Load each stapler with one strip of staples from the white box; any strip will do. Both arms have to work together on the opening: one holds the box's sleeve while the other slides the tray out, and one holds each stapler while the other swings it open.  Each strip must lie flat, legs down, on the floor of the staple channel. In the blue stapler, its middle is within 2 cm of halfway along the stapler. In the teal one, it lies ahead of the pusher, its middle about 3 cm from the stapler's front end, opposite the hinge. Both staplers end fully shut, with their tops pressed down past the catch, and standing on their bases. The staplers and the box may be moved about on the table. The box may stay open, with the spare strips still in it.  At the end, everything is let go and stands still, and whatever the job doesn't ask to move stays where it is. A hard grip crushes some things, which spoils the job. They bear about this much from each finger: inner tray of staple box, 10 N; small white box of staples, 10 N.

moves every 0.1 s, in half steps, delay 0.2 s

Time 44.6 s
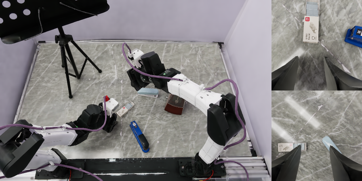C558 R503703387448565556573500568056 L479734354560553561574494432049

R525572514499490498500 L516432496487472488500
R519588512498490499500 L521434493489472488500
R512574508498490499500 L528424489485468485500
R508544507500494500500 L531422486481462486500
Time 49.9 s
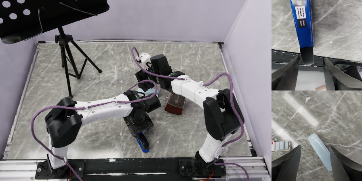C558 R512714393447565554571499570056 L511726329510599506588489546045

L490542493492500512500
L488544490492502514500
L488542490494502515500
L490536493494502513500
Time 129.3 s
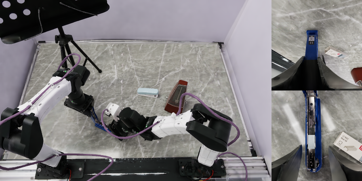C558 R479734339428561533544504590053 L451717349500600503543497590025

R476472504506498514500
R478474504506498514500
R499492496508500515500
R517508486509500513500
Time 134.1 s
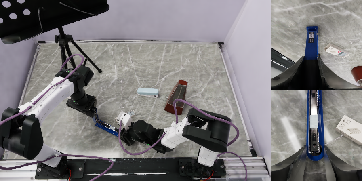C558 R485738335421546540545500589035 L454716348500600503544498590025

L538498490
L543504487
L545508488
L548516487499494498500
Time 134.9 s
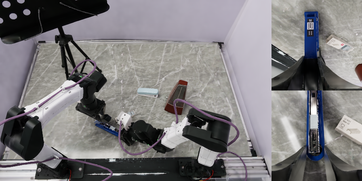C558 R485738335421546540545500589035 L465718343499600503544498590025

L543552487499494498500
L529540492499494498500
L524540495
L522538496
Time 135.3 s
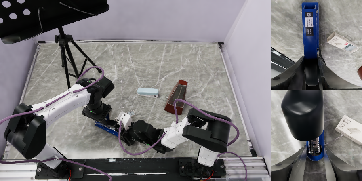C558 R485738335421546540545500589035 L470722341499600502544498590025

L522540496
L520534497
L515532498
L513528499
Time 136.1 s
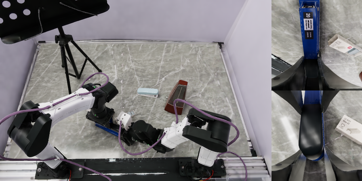C558 R485738335421546540545500589035 L473728340499600502542498591025

L510530501
L508520500
L506520500
L506520502
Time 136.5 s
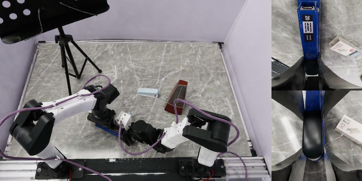C558 R485738335421546540545500589035 L474731339499600502543499590025

L506520502
L506520502
L506520500
L506520502
L506520502
L506520502
L506518502
L506518500
L506518502
R500500500502500501522 L506518502501498498504
R500500500502500501522 L506516502
R499500502500500500519 L504514501
R503500505 L501514498
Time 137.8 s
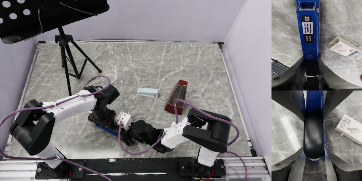C558 R485738335421547539544500590045 L475731339501600502542498591025

R503500505 L499514498
L497514497
L497512497
L494516498
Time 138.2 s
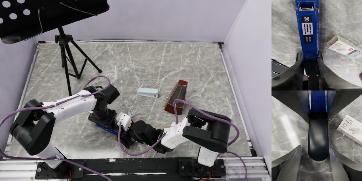C558 R485738334420547539543499590055 L476732340502600502542497591025

L492518500
R512484495 L490520499
R519472491 L487520501
R526462489499500502500 L484522499498500506500
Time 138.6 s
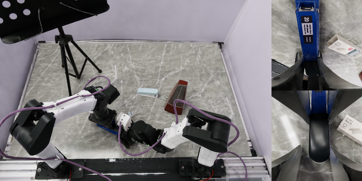C558 R485738334421547539543499590055 L476732340503600502542496591025

R517462492 L484520499498500508500
R507454498504498509500 L482522499498500508500
R496446501506498514500 L482522499498500508500
R494442500508498517500 L480522498498500508500
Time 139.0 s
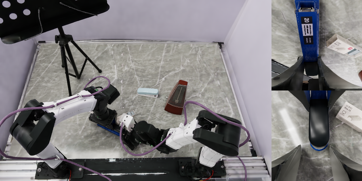C558 R491738332424553537544499590055 L477732340504600503542496591025

R489436501507498521500 L480522496498500508500
R484434504508498523500 L480522496498500508500
R482432505510496524500 L480524498498500508500
R482430505510496524500 L480524498497500510500
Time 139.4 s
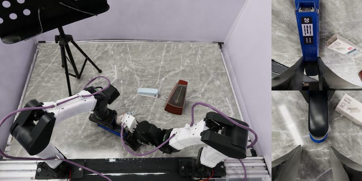C558 R494737331426556536544499590055 L477732340504600503542496591025

R479434507510498524500 L480524498497500510500
R477438508510498524500 L480524498497500510500
R474444509510498524500 L480524498497500510500
R472448511510498524500 L480524498497500510500
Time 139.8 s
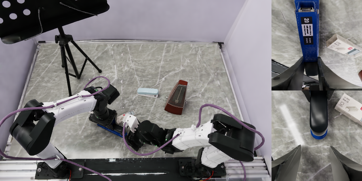C558 R495735330426556536543499590055 L477732340505600503542496591025

R470446510509498526500 L480524498497500510500
R469444512509498526500 L480524498497500510500
R469444512509498526500 L480524498497500510500
R469448512510498524500 L480524498497500510500
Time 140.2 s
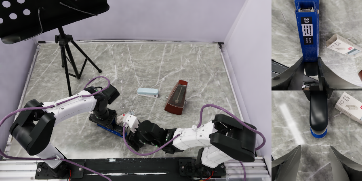C558 R496735330426557536543499590055 L477732340505600503542496591025

R474458509509498519500 L480524498497500510500
R479470507506500514500 L480524498497500510500
R486480506505500510500 L480524498497500510500
R490486505504500507500 L480524498497500510500
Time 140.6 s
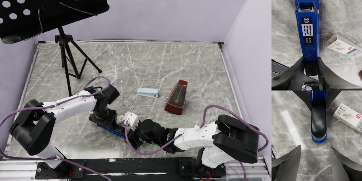C558 R494731331422551537543500590055 L477732340505600503542496591025

R493492502 L480524498497500510500
L480524498497500510500
L478524498497500510500
R502506499 L480524498497500510500
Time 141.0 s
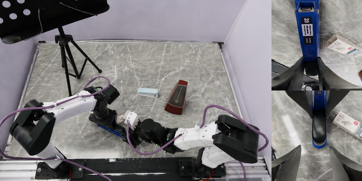C558 R492728331420546538543501590055 L477732340505600503542496591025

R502506499 L480524498497500510500
R502506499 L480524498497500510500
R502506499 L480524498497500510500
R502506499 L480524498497500510500
R502506499 L480524498497500510500
R502506499 L480524498497500510500
R502506499 L480524498497500510500
R515484506498498491500 L480514496497500510500
R525462514498496487500 L481504494497500510500
R538438521497494480500 L476498489497502510500
R533410528499494483500 L469492485497502510500
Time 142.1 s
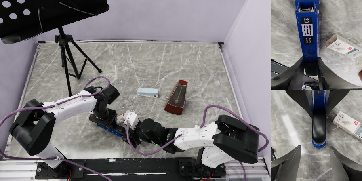C558 R493728332421548537542500591055 L477732340505600503542496591025

R537410529498490479500 L448492472497502510500
R549430527494488471500 L424494459497502510500
R546462515491490473500 L425494457497504510500
R549468516489488472500 L417494455495506511500
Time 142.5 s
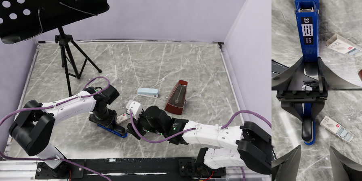C558 R498714338423551538542497591055 L476732339506600504542494591025

R552464521491488473500 L419494456494508513500
R550452529493488475500 L420494454494508513500
R549450545494488477500 L413498450494508513500
R551466548493486475500 L410502445494508513500
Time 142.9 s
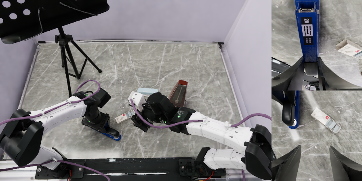C558 R505709343429561534539495592055 L468732335507600505542493591025

R552484550491484473500 L406506444492508512500
R548500556489484472500 L423506451492508514500
R542510558491484473500 L441506458489508516500
R536512562491484474500 L457506463487510517500
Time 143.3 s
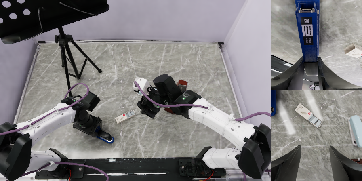C558 R512703354435568533537492592055 L460732332508599508542490590025

R529522567492484477500 L460506466487508517500
R522524569492484477500 L460506466487508517500
R515528569493484479500 L460506466487506517500
R509532569493486479500 L460506466487506517528
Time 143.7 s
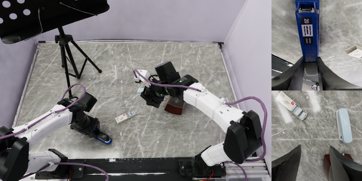C558 R518706366443577528533490594055 L459732331508599508543489590025

R505532570493486479500 L460506466487506517528
R503532570495488480500 L463504469487504515523
R500534573496490478500 L482496484493502508500
R499536575496492476500 L492494493
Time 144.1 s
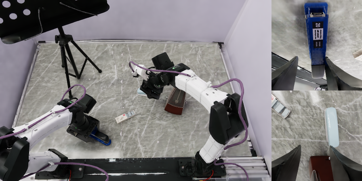C558 R519713378449583523526490596055 L455733328504600504545495589051

R499536575495492476500 L501494498
R504524551495494480500 L503464503
R512510522496498486500 L502434507
R517498499496500491500 L504410509506498495500
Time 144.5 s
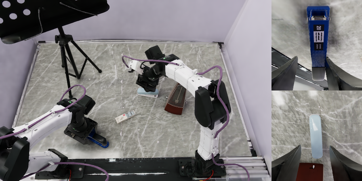C558 R517718389455587520521488597055 L453733326500600501546500589052

R512488495497500495500 L477418514506498495500
R509486496 L447440512
R509486498 L440464508
R506488500 L435474510
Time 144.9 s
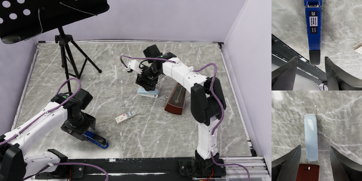C558 R517722392459589518519489598055 L451723327500600502545498589052

R506490502 L437476517505508497500
R502496499 L433478524507506496500
R502498499 L452482522509508496500
L462482522509510496500
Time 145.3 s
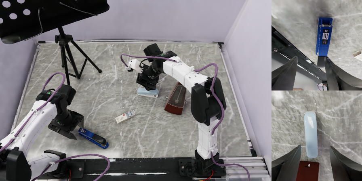C558 R518720392460590518519489598055 L439720327499600498541502591052

L469484522509510498500
R498498501 L468484526511508499500
R498498501 L469486527511506499500
R498498501 L476488526509506498500
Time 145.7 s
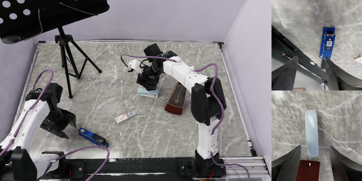C558 R519720392460590517519490598055 L431719328500600498542502591052

R498498501 L480490525509504498500
L482490526509504498500
R498498501 L482490526509502498500
L482490528509502498500
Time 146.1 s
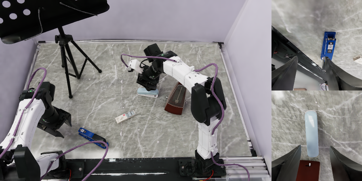C558 R519720392460590517519490598055 L427718328500600499543501590052

L484490527509502498500
L491492524509502498500
L497492524511502499500
L499492525511500499500
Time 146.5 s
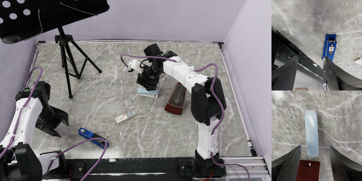C558 R519720392460590517519490598055 L424718329500600498544501590052

L501492525511500499500
L501492525511498499500
L501492525508498500500
L500496521506498500500
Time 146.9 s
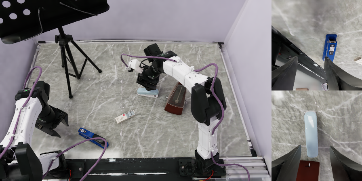C558 R518720392460590518519489598055 L424718329500600499545501589052

L502498513
L504502507
L503500505
L503500503
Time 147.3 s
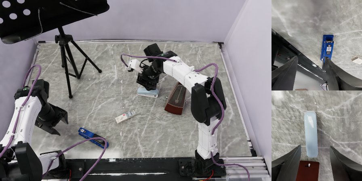C558 R518720392460590518519489598055 L424717331500600501545499589052

hold
hold
hold
hold
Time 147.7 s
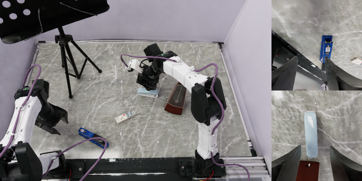C558 R518720392460590518519489598055 L424717331499600501544499590052

R502522499495500496500
R503540497489500495500
R504554495488500492500
R504554495488500492500
R504562493484500491492
R504564493484500491492
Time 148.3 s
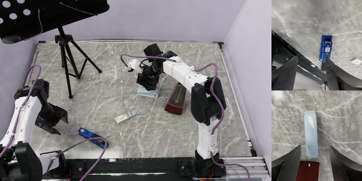C558 R518720392460590518519489598055 L424717331499600501543499590052

R506564493484500491490
R504560493486500492495
R504554493486500492500
R505552491488500492500
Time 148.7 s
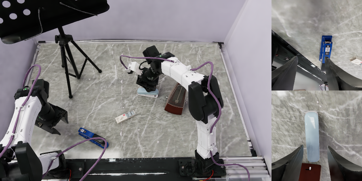C558 R519726392462592514519493598046 L424717331499600501543499590052

R504552493488500492500
R506552493488500492500
R506548493488500492500
R506544493490500493500
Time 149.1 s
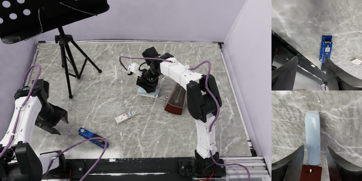C558 R519728391463592512519495598044 L424717331499600501543499590052

R504538495491500495500
R504534495491500495500
R504534495491500495492
R504534495491500495492
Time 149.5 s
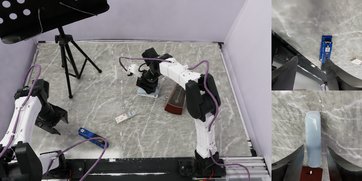C558 R519730391464593511519496598044 L424717331499600501543499590052

R504530495493500496484
R503518497495500496484
R501504498499500498484
R501498498500500500484
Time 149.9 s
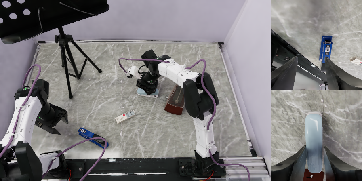C558 R519734390466594508519499598031 L424717331499600501543499590052

R502498501500500500492
R502498501500500500492
R500498500500500500492
R501498498
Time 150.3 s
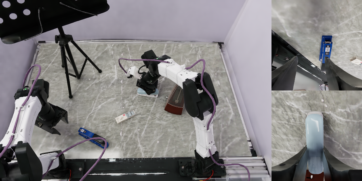C558 R519734390466594507519499598028 L424717331499600501543499590052

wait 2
R494474492
R489448487500502500490
R475434472500504500490
R462424464502506501490
R444436442501508502490
R431442430503512503490
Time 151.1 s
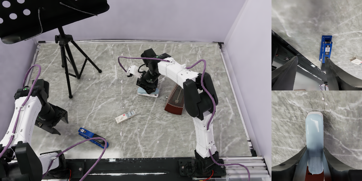C558 R519732390467594506520500598028 L424717331500600501543499590052

R435446436505514506490
R438456434505516506490
R442470433503518505490
R447478439503518503490
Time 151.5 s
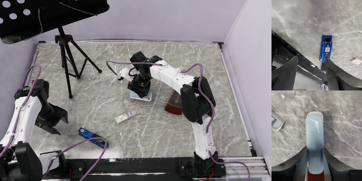C558 R510728382468595506521501598028 L424717331500600501543499590052

R441478439505518506490
R437474438507518506490
R441474444508518509490
R438472440508518509490
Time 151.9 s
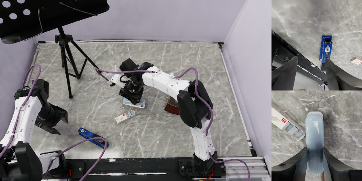C558 R500727371470595506526502596028 L424717331500600501543499590052

R436470440508520509490
R439470445508520509490
R435470444506518508490
R433470445507520510490
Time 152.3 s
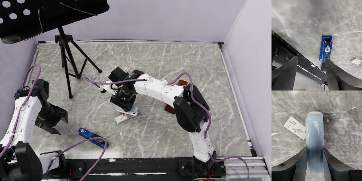C558 R491727361471595508531502595028 L424717331500600501543499590052

R433470451507518510490
R428480452507520510490
R425492451505520510490
R441500466506516508490
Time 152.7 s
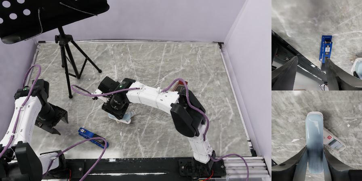C558 R483726351471595510536501593028 L424717331500600501543499590052

R451526475505514506490
R459542482505514506490
R464544494505512506490
R473548494505510506490
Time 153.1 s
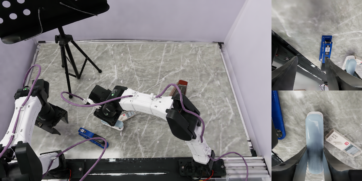C558 R476727344471595512540501591028 L424717331500600501543499590052

R483536495503506503490
R492524498503504503490
R492512500503504503490
R494508498505502504490
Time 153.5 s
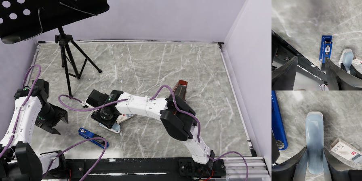C558 R472732343470595513543501590028 L424717331500600501543499590052

R497510497504502501523
R497510497504502501523
R497506495502502501519
R499504496
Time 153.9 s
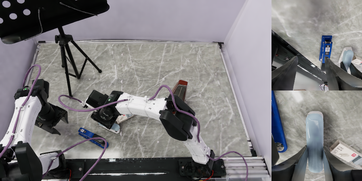C558 R472733344470594514544501590039 L424717331500600501543499590052

hold
hold
hold
hold
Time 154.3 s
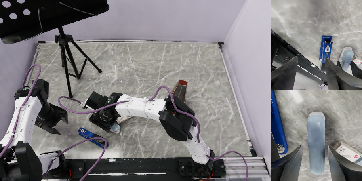C558 R471734343469594515545500590050 L424717331500600501543499590052

hold
R497468503504500507500
R493438504506500514500
R490412505508500521500
R500392500515500534500
R512384495521500543500
R527404487522500546500 L529498506
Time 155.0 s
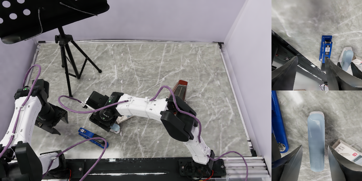C558 R471731343467593517545500589050 L424717331500600501543499590052

R522418490522500546500 L557496510
R510436493521500543500 L575494513
R508454494519500541500 L580494517502494499500
R510466493520500539500 L582496519502488499500
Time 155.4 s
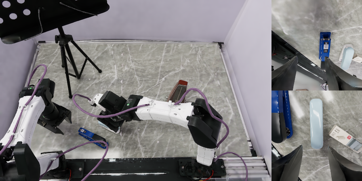C558 R479720340452585524545500589050 L429717332500600501548499588052

R513468491518500539500 L582498519502486499500
R510470493519500541500 L586500521501484498500
R503474497521500543500 L586502525502484499500
R501480498519500541500 L586504527502484499500
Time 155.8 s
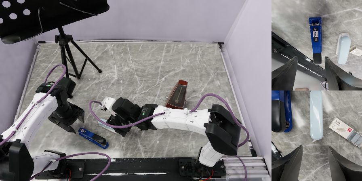C558 R485721337443577529545500589050 L442717333499600501550500587052

R494486500520500539500 L588508527505484497500
R486486504518500539500 L590510528505484497500
R482486505518500539500 L586512527505486497500
R479482508516500538500 L582512528505488497500
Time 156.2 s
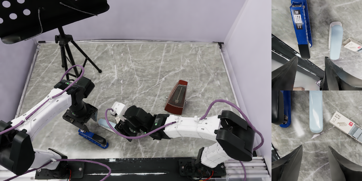C558 R490724335434567533545500589050 L456718335499600500549501587052

R474476509517500536500 L569512526505488497500
R472470511515500534500 L558510523505488497500
R472468511514500529500 L548508520503490497500
R476472510512500524500 L539508515503492497500
